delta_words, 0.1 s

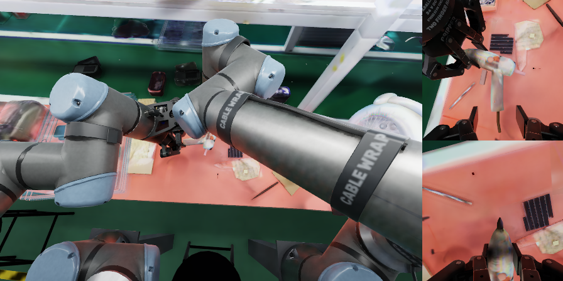R -2 542 306, -5 98 -18, 95 -1 -32, 34. L -101 488 246, 33 91 24, 13 21 -97, 55. Camera 673, -2 90 43, 100 2 0

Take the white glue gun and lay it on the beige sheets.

R right 0 tipaway 0 close 34 L right 1 near 3 tipaway 0 close 1
